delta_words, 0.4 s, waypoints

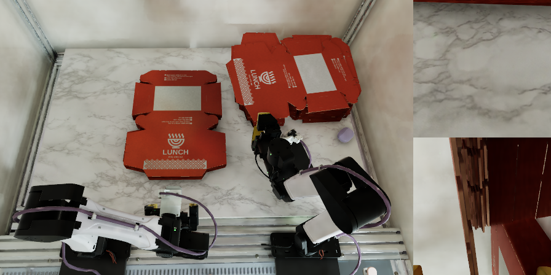R 179 841 492, -17 19 97, -5 98 -20, 59. L -84 897 234, -1 73 69, 100 0 1, 93. Camera 967, 1 89 46, 100 -2 0

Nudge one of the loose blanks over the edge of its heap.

R right 29 down 27 near 45 tipnear 18 cw 3 tipright 7 open 18 L open 1
